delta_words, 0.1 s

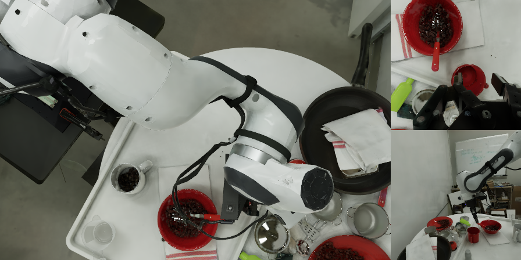R 115 950 39, -25 97 5, 10 -3 99, 52. Camera 1120, 0 98 18, 100 0 0

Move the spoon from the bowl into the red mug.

R left 9 down 13 near 51 tipnear 1 ccw 1 tipleft 3 open 1
